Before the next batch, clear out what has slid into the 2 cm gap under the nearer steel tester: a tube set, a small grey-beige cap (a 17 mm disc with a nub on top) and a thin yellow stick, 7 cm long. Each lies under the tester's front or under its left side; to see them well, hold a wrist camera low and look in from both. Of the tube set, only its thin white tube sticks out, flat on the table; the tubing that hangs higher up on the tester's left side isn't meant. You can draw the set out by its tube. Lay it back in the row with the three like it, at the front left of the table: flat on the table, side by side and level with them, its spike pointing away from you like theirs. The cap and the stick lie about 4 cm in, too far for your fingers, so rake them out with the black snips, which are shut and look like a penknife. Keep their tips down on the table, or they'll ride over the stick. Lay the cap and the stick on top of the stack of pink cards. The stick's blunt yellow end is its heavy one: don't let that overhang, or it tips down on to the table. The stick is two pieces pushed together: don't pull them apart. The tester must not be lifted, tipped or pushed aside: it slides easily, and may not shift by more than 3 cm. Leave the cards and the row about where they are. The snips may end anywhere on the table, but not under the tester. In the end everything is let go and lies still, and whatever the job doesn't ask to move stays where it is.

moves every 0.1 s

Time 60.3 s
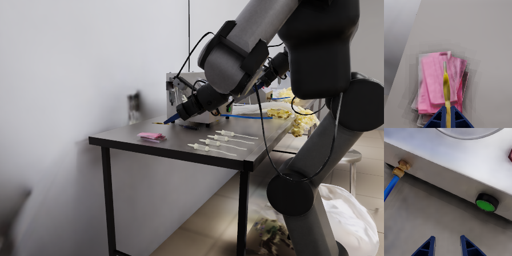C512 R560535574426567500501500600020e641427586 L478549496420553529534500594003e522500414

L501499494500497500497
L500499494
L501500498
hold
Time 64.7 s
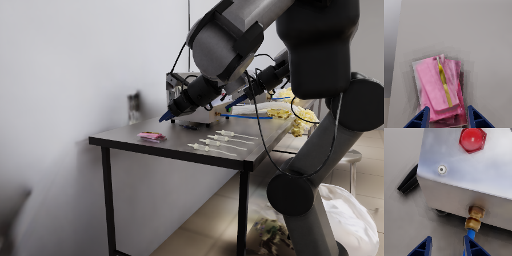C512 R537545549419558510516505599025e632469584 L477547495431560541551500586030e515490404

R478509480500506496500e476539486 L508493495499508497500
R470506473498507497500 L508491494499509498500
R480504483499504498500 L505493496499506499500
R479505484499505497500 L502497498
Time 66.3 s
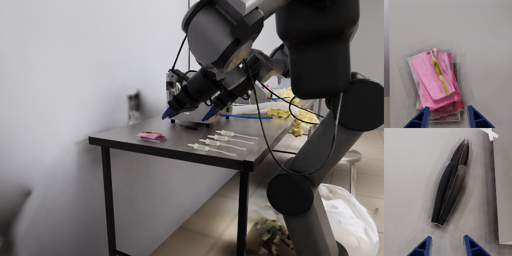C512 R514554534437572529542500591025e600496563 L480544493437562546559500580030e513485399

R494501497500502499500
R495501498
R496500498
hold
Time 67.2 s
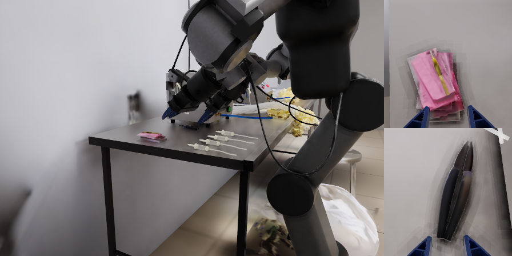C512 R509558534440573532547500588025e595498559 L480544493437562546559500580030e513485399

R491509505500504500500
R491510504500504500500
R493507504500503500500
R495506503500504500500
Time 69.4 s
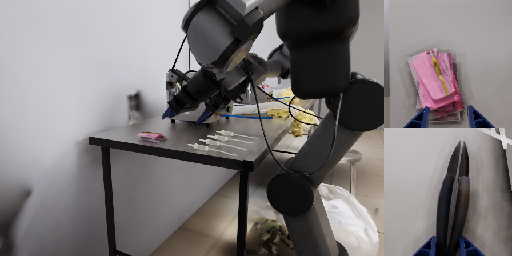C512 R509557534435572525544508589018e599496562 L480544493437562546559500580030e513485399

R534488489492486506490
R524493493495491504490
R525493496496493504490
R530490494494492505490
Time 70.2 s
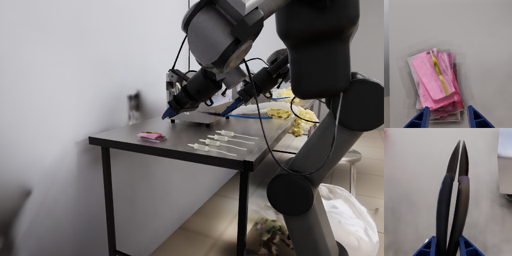C512 R533548530422562497519528594018e630481578 L480544493437562546559500580030e513485399

R538495503496498502490e541477502
R538496505497499501490
R534496506497500501490
R535498507497501499490
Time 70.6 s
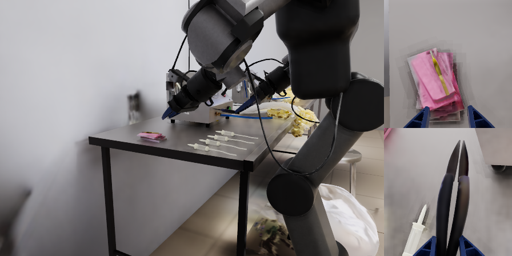C512 R547546531420559493516533593018e645471578 L480544493437562546559500580030e513485399

R536498510498502498490
R536498510498502498490
R535501513499503497490
R534503517500504496490
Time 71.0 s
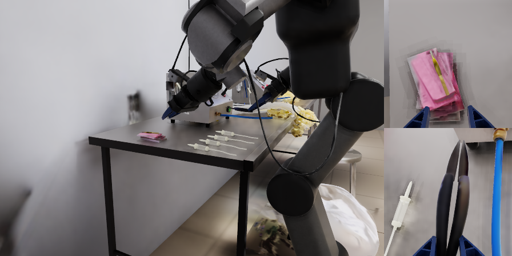C512 R560545537421561495521534592018e653460578 L480544493437562546559500580030e513485399

R531502517500504497490
R528504520501505496490
R527508525502506494490
R519505519502504495490
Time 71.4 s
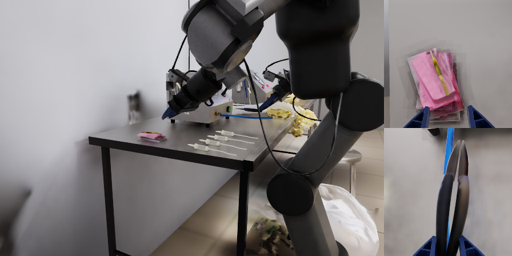C512 R571547545425566501529532590018e655451579 L480544493437562546559500580030e513485399

R512508522504504495490
R508511530505505494490
R506510530506504494490
R497511530507503495490
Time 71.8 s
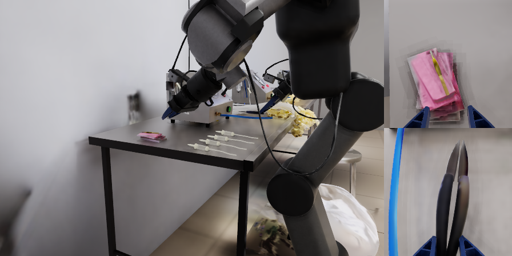C512 R575551556431572511538522590018e653449580 L480544493437562546559500580030e513485399

R490514530507502494490
R486513530507502495490
R482512527507501496490
R479514526507500495490
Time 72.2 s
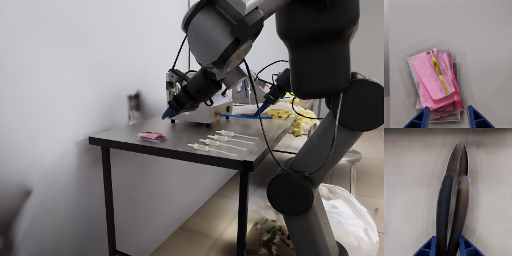C512 R570557568439576520541509591018e649453582 L480544493437562546559500580030e513485399

R481510519505499497490
R480508517505498498490
R481512518506498496490
R477506517504499498490
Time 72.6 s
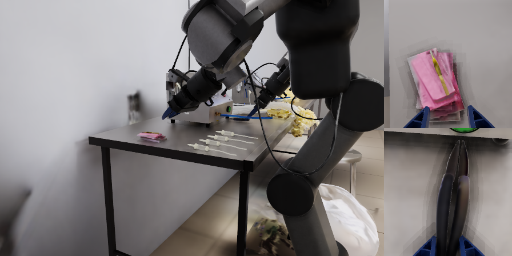C512 R563561575442578524539501592018e644459584 L480544493437562546559500580030e513485399

R478501513
R479500512
R480500511500500499490
R480500511
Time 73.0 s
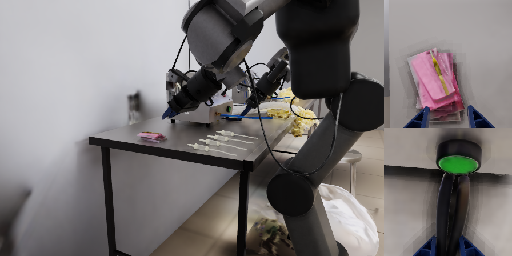C512 R554562580443579525539500592018e638460586 L480544493437562546559500580030e513485399

R479499512e490505502
R480500512
R479499512
R486499506499499498490
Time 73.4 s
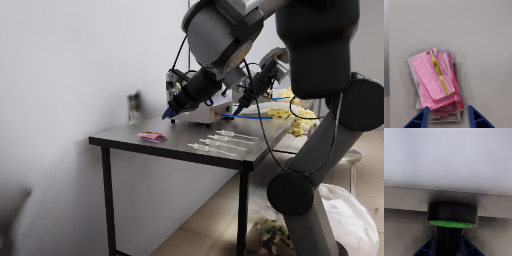C512 R547562585444579524539500592018e634462587 L480544493437562546559500580030e513485399

R494500500498498496490
R495499494499493498490
R495499490500489499490
R498500491500488499490
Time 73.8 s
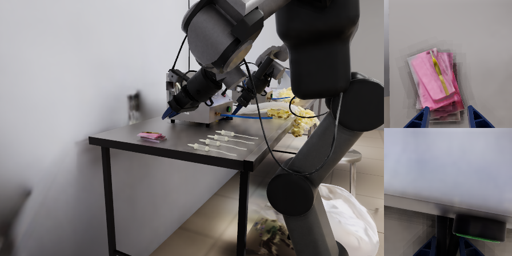C512 R545562581444581516528500596018e631459588 L480544493437562546559500580030e513485399

R498500493500487500490
R501500496500487500490
R502500497500488500490
R502501497501488499490
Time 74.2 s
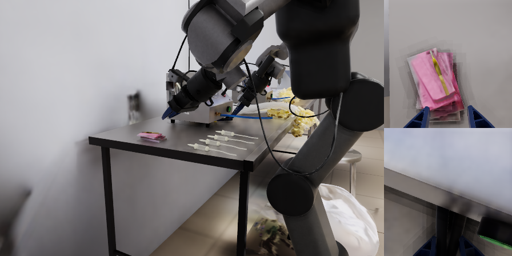C512 R545562579442581506511501599018e630456589 L480544493437562546559500580030e513485399

R502501496501487499490
R501500496502488500490
R502500497504489499490
R503500495505488499490
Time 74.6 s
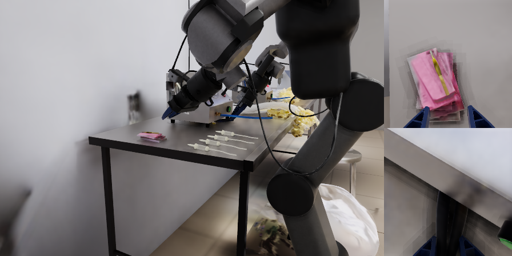C512 R546562576442582498491496600018e628453590 L480544493437562546559500580030e513485399

R502499495505488500490
R503500494505488500490
R502500494505488500490
R503500491505488500490
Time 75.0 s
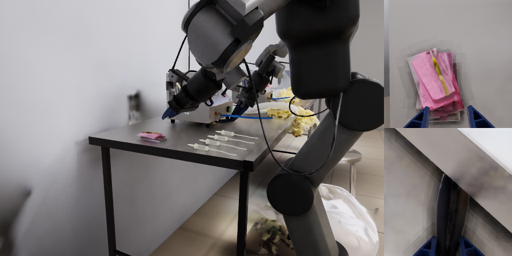C512 R546562574443582494476490596018e627451591 L480544493437562546559500580030e513485399

R505499487505489500490
R506500483503493500490
R507500482501496500490
R507501480497499500490
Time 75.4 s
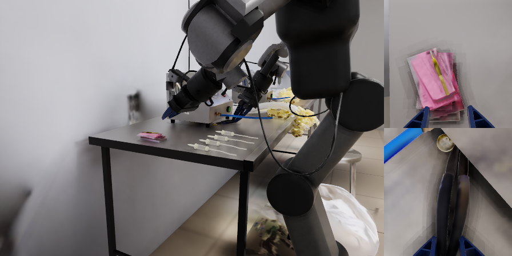C512 R549562568444582492465485592018e628451591 L480544493437562546559500580030e513485399

R506500480494500499490
R506500480493500499490
R505500481493499499490
R504501489496500499490
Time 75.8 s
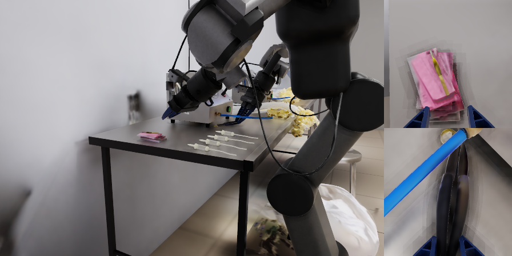C512 R551562560445582484465494593018e628451590 L480544493437562546559500580030e513485399

R503500492497500499490
R503500489496500499490
R503500489496500499490
R502500491497500499490
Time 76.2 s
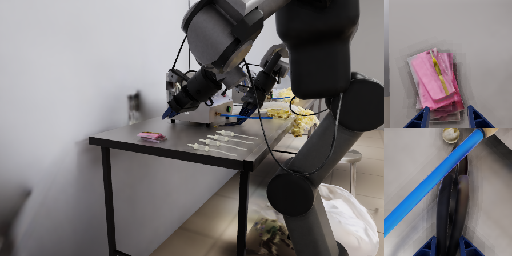C512 R552562557446582481465499594018e629452590 L480544493437562546559500580030e513485399

R502495495496504506490
R502489498496509512490
R508495500497508506490
R506500498498503501490
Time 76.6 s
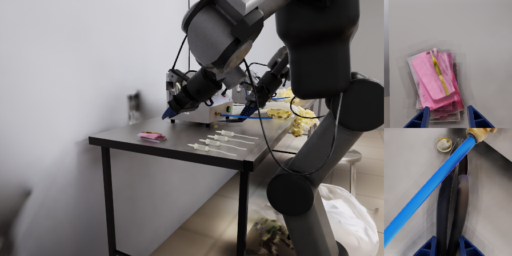C512 R553559556436575482472499596018e638455587 L480544493437562546559500580030e513485399

hold
hold
hold
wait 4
R511502503500501500490
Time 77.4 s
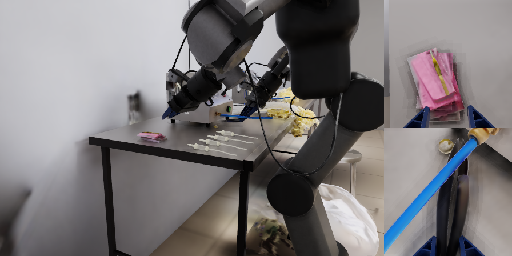C512 R553559556436574482472500596018e639455587 L480544493437562546559500580030e513485399

R519504505500502500490
R519506505
R516505504500502499490
R514503504
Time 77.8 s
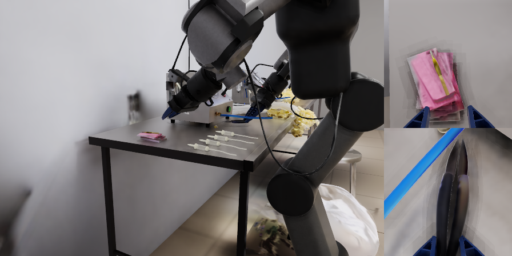C512 R560560557436575483474500597017e645455584 L480544493437562546559500580030e513485399

R513503503500502499490
R510503503
R508502502
R506503501
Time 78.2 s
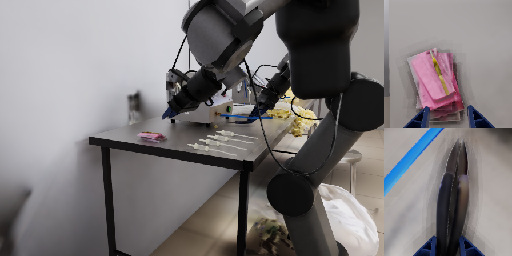C512 R563561558436575484476500597017e648454583 L480544493437562546559500580030e513485399

R505504501
R504504501
R504504501
R504504501
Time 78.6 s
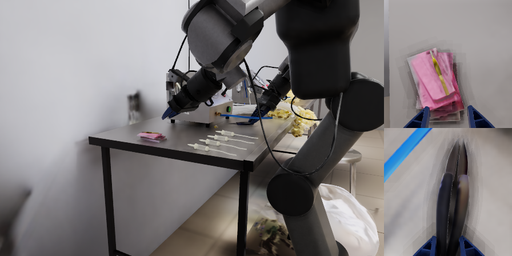C512 R565563559436575484476500597017e649455582 L480544493437562546559500580030e513485399

R503502501500501500514
R501501501500501500510
R500500500500500500507
hold
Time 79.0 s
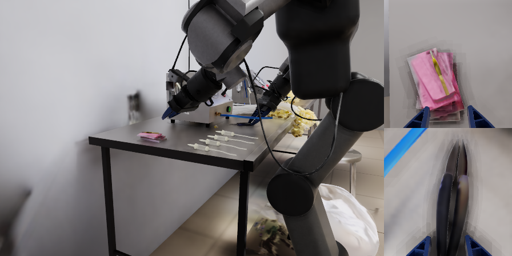C512 R565563559436575484477500597027e650456581 L480544493437562546559500580030e513485399

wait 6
R502494501 L511503510501502500500
R505489502 L522506520501505500500
R506486502 L528508524501507499500
R504491501 L517505515501504500500
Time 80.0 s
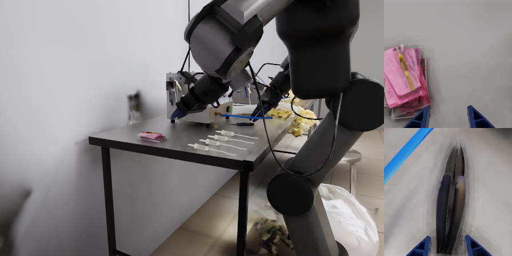C512 R567559559436575484476500597027e651451582 L487546501440561552565499576030e515489403

R505490503500503497500 L517505516501504501500
R508486506501505495500 L523507520501505501500
R509483506501505494500 L528508523501506500500
R506489503500503496500 L517506514500504500500
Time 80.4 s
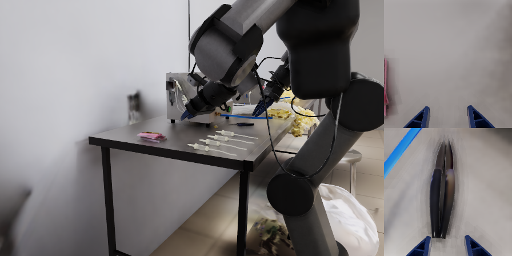C512 R570554561440579489482501598027e649442584 L496548508443560557570498572030e517494408

R506489504501503495500 L517505515500505501500
R509486508501506493500 L522506521501506502500
R510484507502506493500 L528507525502507501500
R506490505501503496500 L518505515501504500500
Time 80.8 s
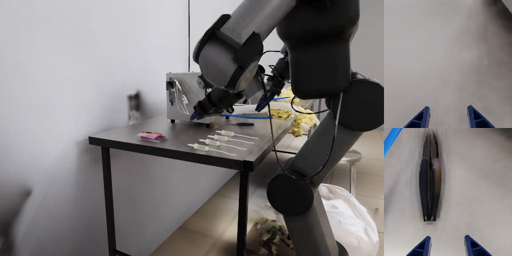C512 R574549564447584494490500599027e645434585 L505550516447558562575498566030e520497413

R501495500 L518505515500504500500
L522506521500506502500
L528507525501508502500
L518505515501505501500
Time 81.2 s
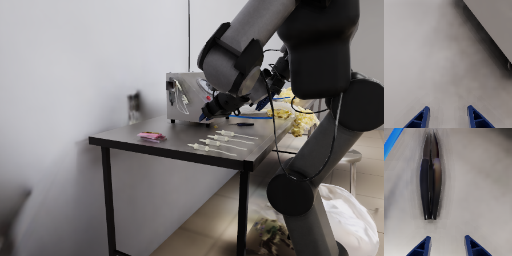C512 R574549564447585494490500599027e644432585 L513553524451556567580499559030e522501419

L517504515501504500500e510508509
L522506520501506501500
L526506523501507501500
L518505515500504501500
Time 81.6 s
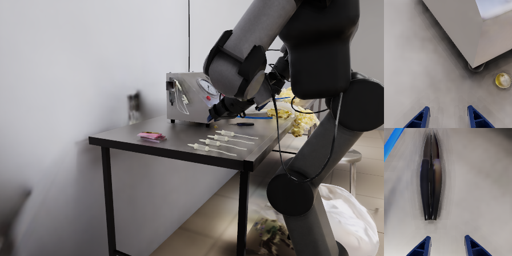C512 R574548564447585494490500599027e644432585 L522555531456555571585500553030e526503424

L514503513501503500500
L514504512501504500500
L513503512501504501500
L511502510
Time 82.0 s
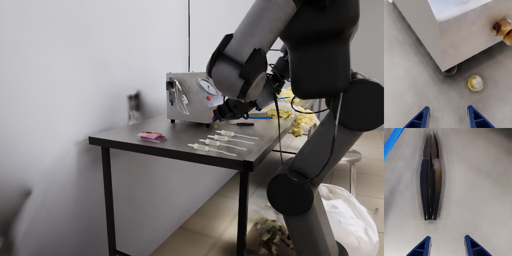C512 R574548564447585494490500599027e644432585 L526556536459554573587500549030e528505427

L509502508500502500500
L507502506
L505502505500502501500
L505501504
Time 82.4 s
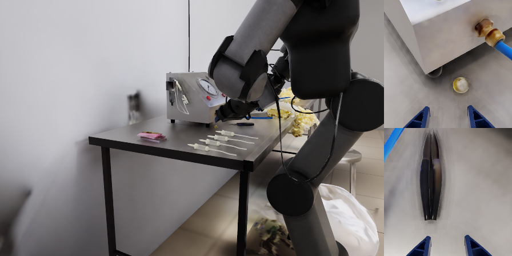C512 R574548564447585494490500599027e644432585 L529556538460554575588500547030e529505429

L504501504
L505501504500501500500
L505501504
L503501503500501500500
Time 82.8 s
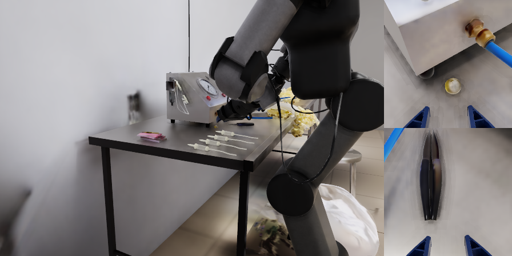C512 R574548564447585494490500599027e644432585 L531557540461554575589500546030e529506430

L502501502
hold
hold
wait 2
L496506510
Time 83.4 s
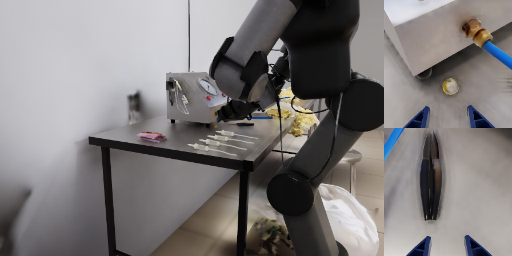C512 R574548564447585494490500599027e644432585 L531558541462554575589500545030e530506431

L491512520
L489512520
L491510515
L494508510
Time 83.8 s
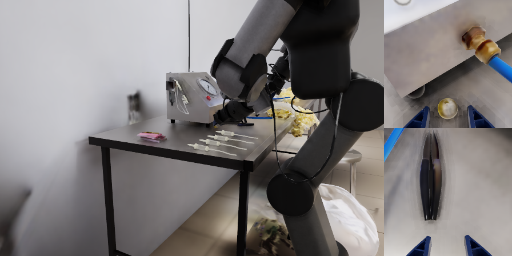C512 R574548564447585494490500599027e644432585 L528562547462554575589500545030e531505437

L495506508
L497504505
L498502503
L499501501501500500478
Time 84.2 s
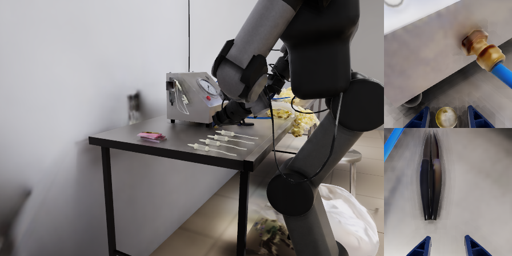C512 R574548564447585494490500599027e644432585 L527564550462553576589500545025e531505439

L499501500500500500478
L499501499500500500489
L499501499500500500494
L499501499500500500494
